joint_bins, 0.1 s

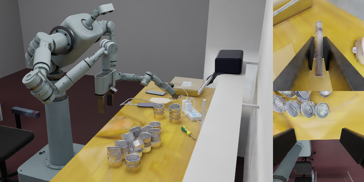R joints 8 37 59 -116 82 124 50, 383 -418 297, -3 0 -100, -1 -100 0, 88. L joints -138 -91 124 -99 48 91 -76, 547 424 66, 50 55 -67, 74 -67 1, 16. Camera 1002 -1675 887, -32 88 -34, 94 34 0

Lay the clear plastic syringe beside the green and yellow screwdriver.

128 128 128 128 128 128 128 254 119 111 143 119 120 141 139 2
